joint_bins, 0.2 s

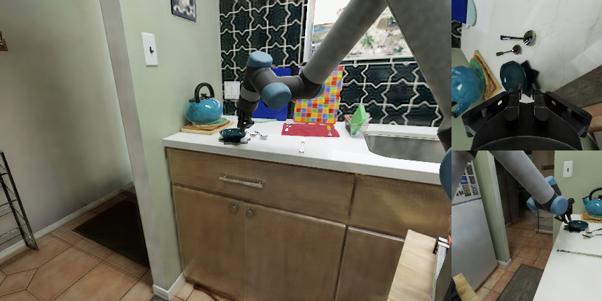R joints -202 -56 102 -169 -92 94, 720 -150 79, 48 -23 -85, -76 37 -53, 22. Camera 137 523 285, 67 -66 -33, -71 -70 -3

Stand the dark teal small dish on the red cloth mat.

128 140 120 124 128 128 66
